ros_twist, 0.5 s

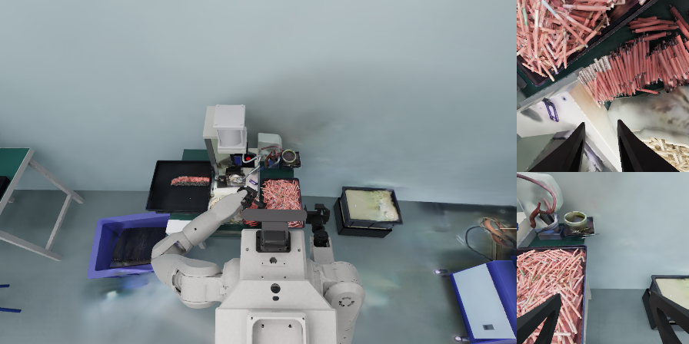R 449 -247 164, 94 -1 -35, -2 -100 -2, 89. L 514 93 126, 36 -8 -93, -79 51 -35, 33. Camera -141 37 1480, 52 1 -85, 1 -100 0

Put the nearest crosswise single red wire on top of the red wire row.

right_twist: {linear: {x: 0.000, y: 0.000, z: 0.000}, angular: {x: 0.00, y: 0.00, z: 0.00}}
right_gripper: {position: 0.089}
left_twist: {linear: {x: -0.005, y: 0.006, z: 0.003}, angular: {x: 0.00, y: 0.00, z: 0.00}}
left_gripper: {position: 0.034}
